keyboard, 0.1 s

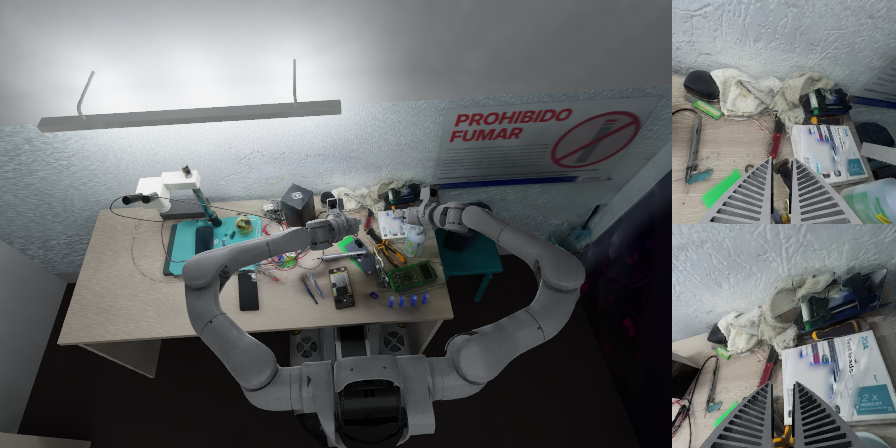R 208 1212 797, -38 77 52, 91 42 5, 20. L 45 1193 763, 35 73 59, 93 -37 -8, 18. Camera 1367, -2 85 53, 100 2 0

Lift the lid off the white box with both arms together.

R> d5 f2 w2 e1 L> d3 f5 w3
